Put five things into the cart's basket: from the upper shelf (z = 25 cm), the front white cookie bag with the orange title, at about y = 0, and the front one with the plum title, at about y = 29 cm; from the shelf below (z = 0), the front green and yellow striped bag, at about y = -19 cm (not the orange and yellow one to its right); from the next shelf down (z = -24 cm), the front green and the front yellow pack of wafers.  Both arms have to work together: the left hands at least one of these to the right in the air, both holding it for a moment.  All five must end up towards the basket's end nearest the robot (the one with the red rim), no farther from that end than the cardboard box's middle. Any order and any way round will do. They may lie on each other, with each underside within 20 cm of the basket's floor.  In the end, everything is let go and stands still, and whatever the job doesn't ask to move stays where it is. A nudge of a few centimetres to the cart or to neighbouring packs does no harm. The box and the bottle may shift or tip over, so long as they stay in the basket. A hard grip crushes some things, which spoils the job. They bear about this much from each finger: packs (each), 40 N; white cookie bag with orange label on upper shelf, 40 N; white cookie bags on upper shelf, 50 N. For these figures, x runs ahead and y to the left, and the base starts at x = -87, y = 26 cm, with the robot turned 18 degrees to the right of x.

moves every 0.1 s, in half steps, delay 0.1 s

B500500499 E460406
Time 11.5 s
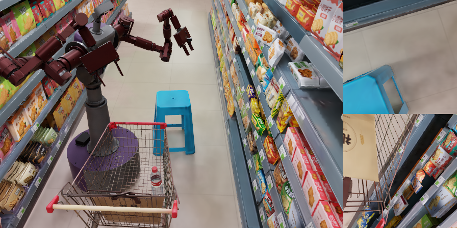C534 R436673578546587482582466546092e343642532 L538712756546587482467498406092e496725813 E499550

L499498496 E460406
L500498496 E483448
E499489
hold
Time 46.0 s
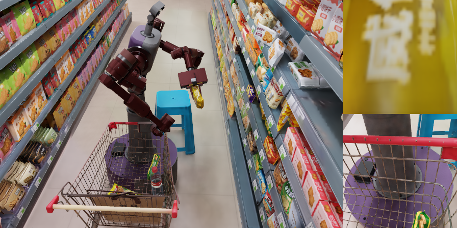C534 R479746594483547587598508516076e449631514 L543730629522568430402516485040e551720759 E492534

R600406499491504490500
R604410504489504488500
R608418514487504487500
R614424521485502487500e535432570
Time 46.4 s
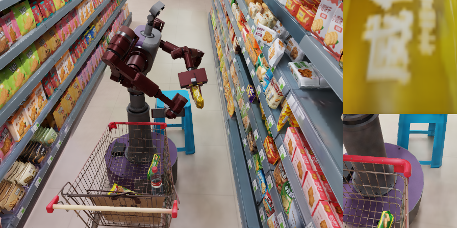C534 R500727594489553584599501512076e452615527 L543730629522568430402516485040e552720759 E492534

R616434528483500490500e553434578
R617442536481502490500
R620462548479502489500
R620478556479500489500
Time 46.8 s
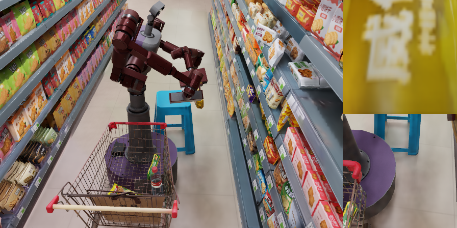C534 R522714599495563578599495510076e459604539 L543730629522568430402516485040e552720759 E492534

R591520563484498494500
R563556567488500495500e596494557
R533570560493500497500e583506540
R512572551
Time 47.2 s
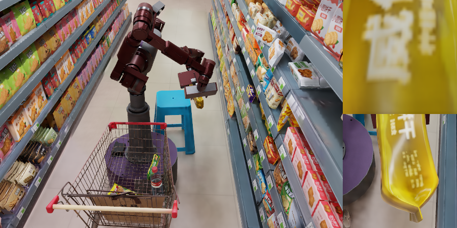C534 R544718613501572569599489511076e478600553 L543730629522568430402516485040e552720759 E492534

R501560537500500502495
R498546527500500502495
R499524515500500500493
R499508504500500500493
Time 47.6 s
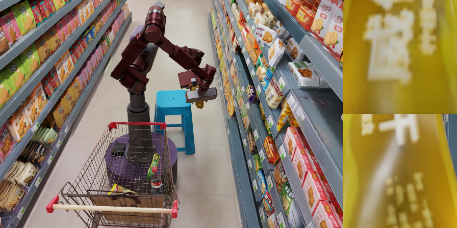C534 R545729620500573569599489511072e488603554 L543730629522568430402516485040e552720759 E492534

R500500502500500500493
R500498502500500500493
R500500500500500500493
R500500500500500500493
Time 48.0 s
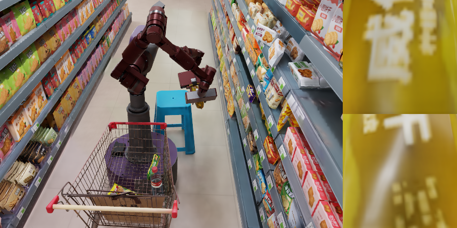C534 R544730621500573569599490511061e489603554 L543730629522568430402516485040e552720759 E492534

R498500500500500500493
R500500500500500500493
R500500500500500500493
R500500500500500500493
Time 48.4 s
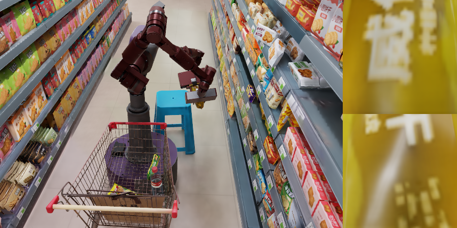C534 R544730621500573569599490511052e489603554 L543730629522568430402516485040e552720759 E492534

R500500500500500500493
R500500500500500500493
R500500500500500500493
R500500500500500500493
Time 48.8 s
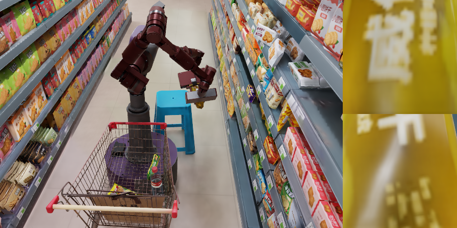C534 R545730621500573569599490511043e489603554 L543730629522568430402516486040e552720759 E492534

R500500500500500500493
R500500500500500500493
R500500500500500500493
R500500500500500500495
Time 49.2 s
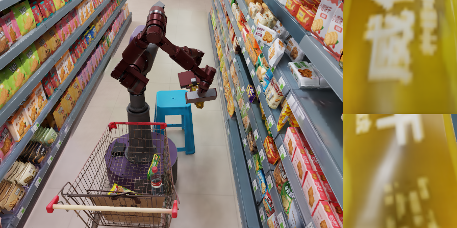C534 R545730621500573569599490510040e489603554 L543730629522568430402516486040e552720759 E492534

R500500500500500500504
hold
hold
hold
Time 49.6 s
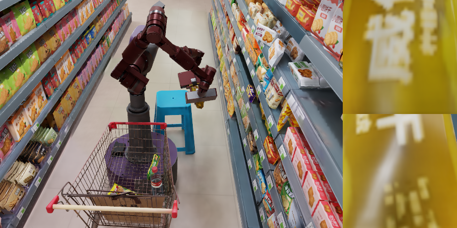C534 R545730621500573569599490511039e489603554 L543730629522568430402516486040e552720759 E492534

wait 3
L500500500500500500515
L500500500500500500515
L500500500500502498506
hold
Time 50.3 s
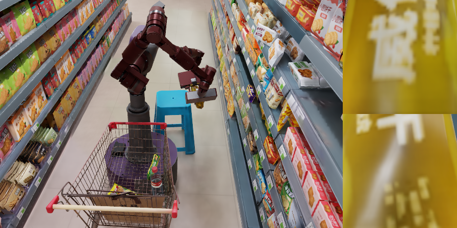C534 R545730620500573569599490511039e489603554 L543729629522568430402516485054e552720759 E492534

hold
hold
L499488513
L495476524
R483502490502500500500 L494462534
